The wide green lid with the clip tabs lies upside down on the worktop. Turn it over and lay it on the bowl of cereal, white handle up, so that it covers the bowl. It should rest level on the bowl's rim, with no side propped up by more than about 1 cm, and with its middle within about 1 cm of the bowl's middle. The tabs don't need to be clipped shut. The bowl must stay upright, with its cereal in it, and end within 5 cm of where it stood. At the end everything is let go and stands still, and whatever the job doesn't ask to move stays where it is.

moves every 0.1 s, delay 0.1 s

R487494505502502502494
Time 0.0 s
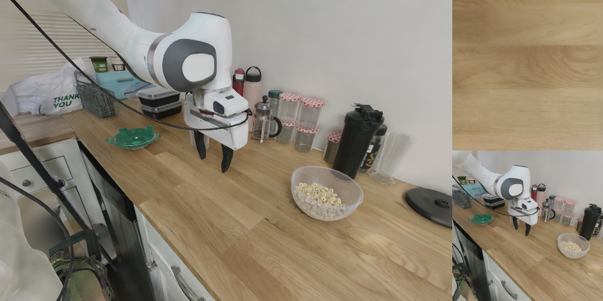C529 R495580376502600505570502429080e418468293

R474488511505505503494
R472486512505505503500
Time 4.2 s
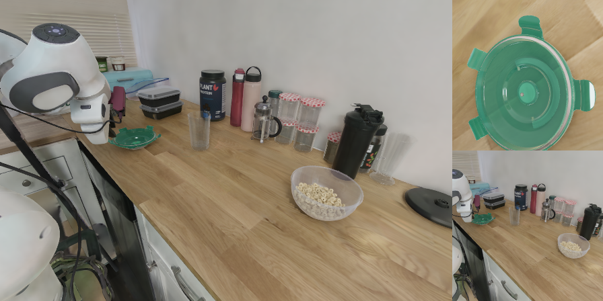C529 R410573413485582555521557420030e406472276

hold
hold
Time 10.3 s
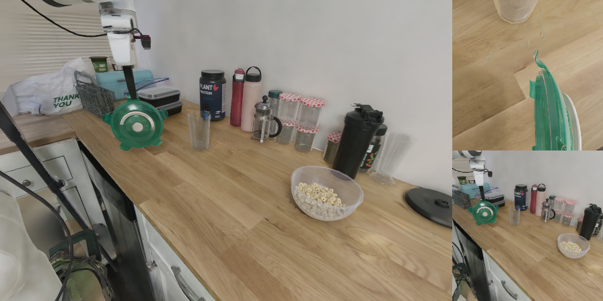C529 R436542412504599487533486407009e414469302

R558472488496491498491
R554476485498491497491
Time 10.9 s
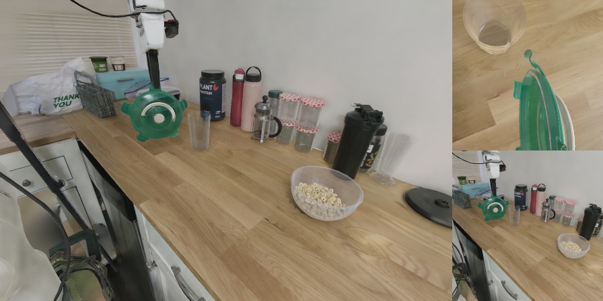C529 R454535407504599485543485411009e417468303

R542485480500494496491
R543486479499494496491
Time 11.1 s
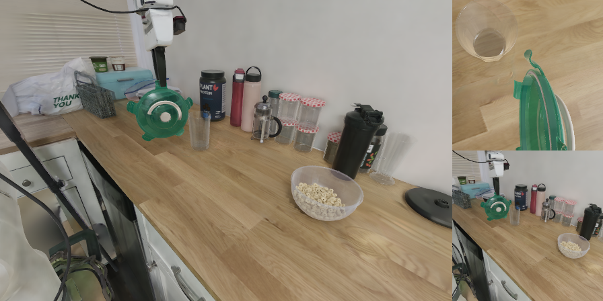C529 R460532404504599485547485413009e416468302

R545488478499494496491
R550488476499493495491
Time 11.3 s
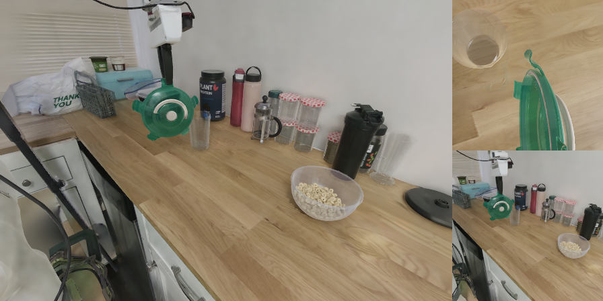C529 R464531402505599486549485414009e416468301

R542490479499495496491
R543491478499494496491
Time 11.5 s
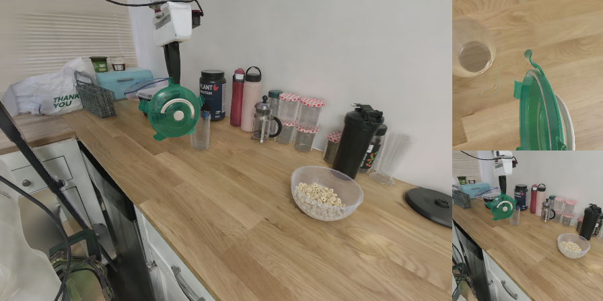C529 R470530399505599486552485416009e417468300

R544491478499493496491
R549491475499492495491
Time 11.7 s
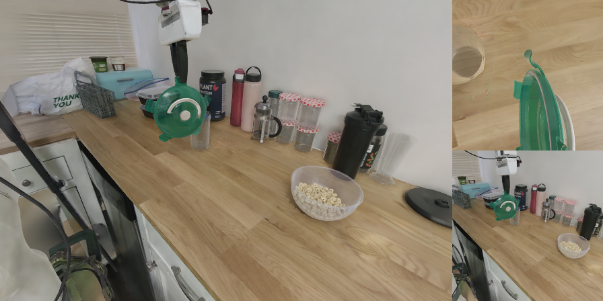C529 R475529397505599486554485417009e417468300

R542492479499494495491
R544493479500494495491
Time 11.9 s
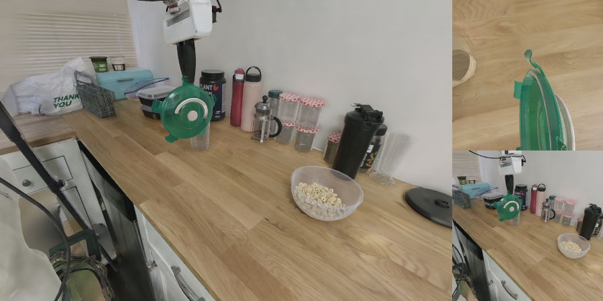C529 R481528394506599486557485419009e417468299

R546493480500494495491
R551493478500493495491
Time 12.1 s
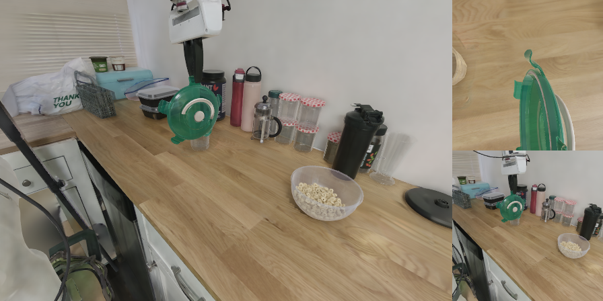C529 R485527391506599486559485421009e418468299

R543494482500494495491
R545495481500494496491
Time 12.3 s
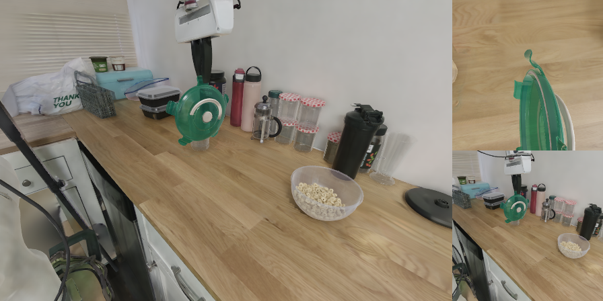C529 R491527388507599487562485423009e418468299

R547495481500493496491
R552495479499492495491
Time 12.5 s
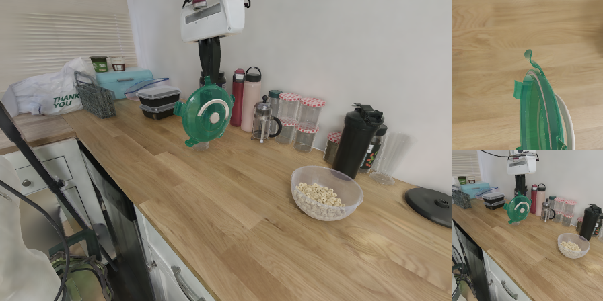C529 R495526386507599487564486424009e419468298

R545496483499494495491
R546496484499494496491
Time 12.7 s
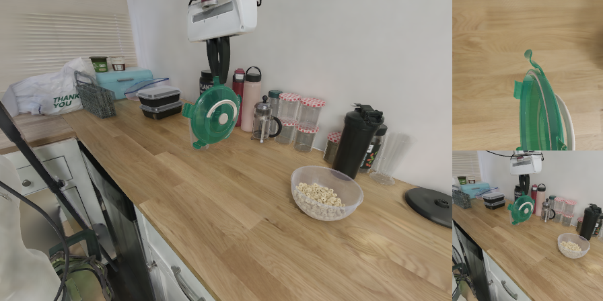C529 R501525382508599488566486427009e419468298

R548497485499493496491
R554497483499492496491
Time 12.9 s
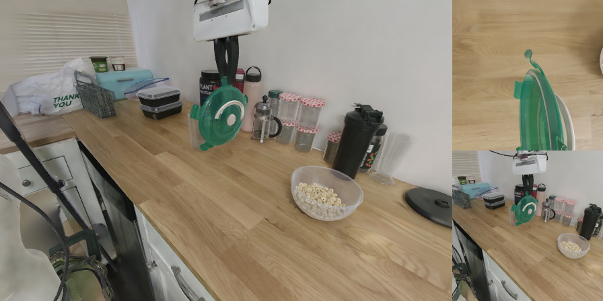C529 R505525379509599488568486429009e420468298

R548498487499494496491
R550499487498494497491
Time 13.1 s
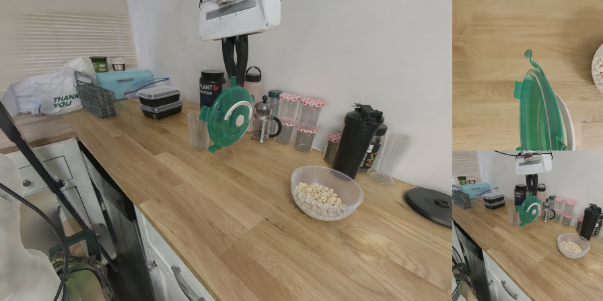C529 R511524376510599489571486431009e421468298

R552500487498493497491
R557500485498492497491
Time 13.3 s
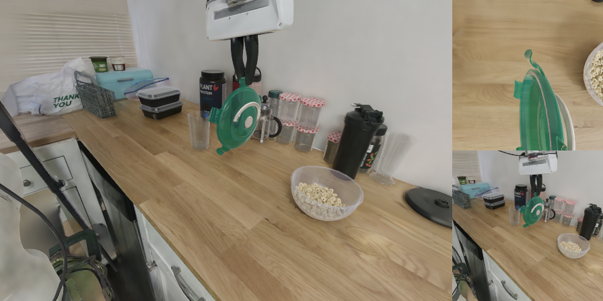C529 R515524374510599490573486433009e422468298

R550500488498494497491
R552500486498494497491
